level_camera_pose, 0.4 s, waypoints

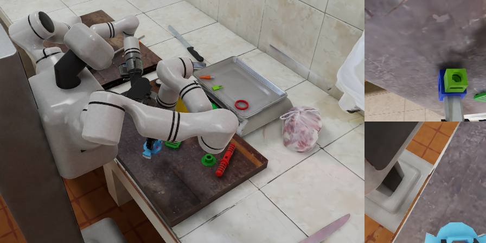R -93 878 842, -24 96 11, 40 -1 92, 32. L -152 893 1027, 15 50 -85, 99 0 17, 24. Camera 1010, 0 68 73, 100 0 0
R477719460476596511540499592032 L462723507515550415599500517024

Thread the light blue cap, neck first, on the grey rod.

R477720460476596511540499591018 L462724507515550415599500517039
